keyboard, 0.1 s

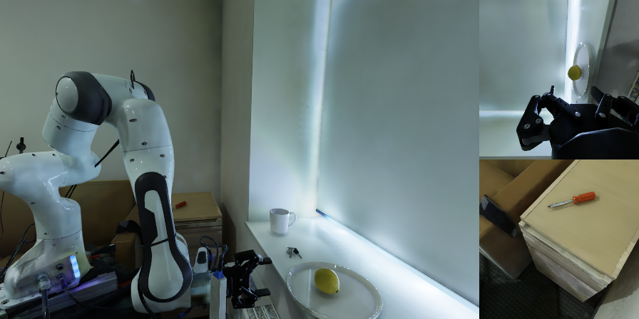R 85 401 597, 96 4 26, -4 100 -1, 88. Camera 562, 0 13 99, 100 0 0

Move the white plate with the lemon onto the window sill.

esc
